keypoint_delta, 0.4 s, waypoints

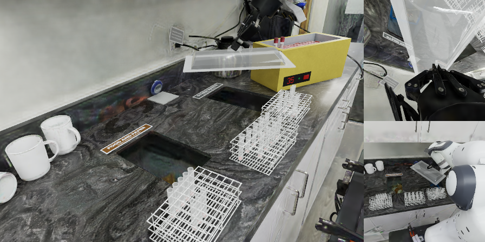R 153 186 780, -57 82 5, -7 1 -100, 7. Camera 414, -3 49 87, 100 7 0

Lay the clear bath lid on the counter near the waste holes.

R343566434501500502499499517
